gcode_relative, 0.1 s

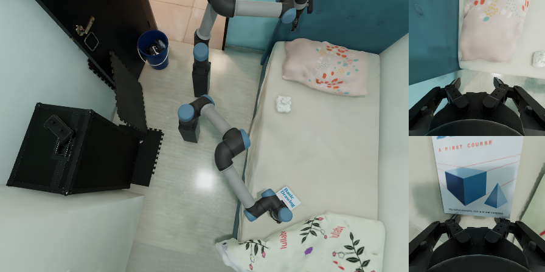R 716 -788 482, 5 -10 -99, 70 -70 10, 85. L 610 511 782, 17 4 -98, 9 -100 -3, 85. Camera 221 -673 1881, -5 23 -97, 98 21 0

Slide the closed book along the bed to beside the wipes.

T1 G91 G1 X4.4 Y3.9 Z0.0 A0.0 B0.0 C1.1 S85.0
T2 G91 G1 X0.0 Y0.0 Z0.0 A0.0 B0.0 C0.0 S84.9
